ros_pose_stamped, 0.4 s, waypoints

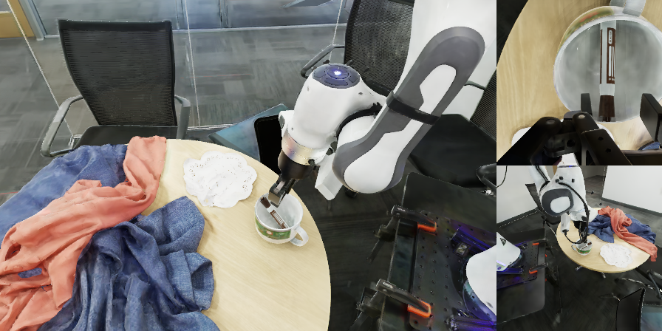R 475 -13 138, 19 -3 -98, 16 99 0, 45. Camera 349 462 723, 29 -65 -71, -91 -42 1
pose: {position: {x: 0.4747, y: -0.0132, z: 0.1384}, orientation: {x: 0.081, y: 0.992, z: -0.006, w: 0.097}}
gripper: {position: 0.0452}

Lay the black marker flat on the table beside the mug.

pose: {position: {x: 0.4812, y: -0.0124, z: 0.0651}, orientation: {x: 0.101, y: 0.989, z: -0.012, w: 0.103}}
gripper: {position: 0.0455}
